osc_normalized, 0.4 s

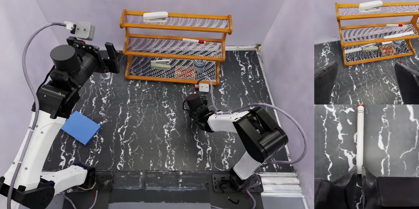R 346 -162 23, 80 -6 -59, -8 -100 -1, 9. L 324 176 428, 93 -34 -11, -33 -94 12, 92. Camera -189 4 946, 52 2 -86, 1 -100 -2

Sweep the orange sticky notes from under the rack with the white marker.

[0.002, -0.003, 0.003, -0.001, -0.002, -0.004, 1.00, 0.000, 0.000, 0.000, 0.000, 0.000, 0.000, -1.00]
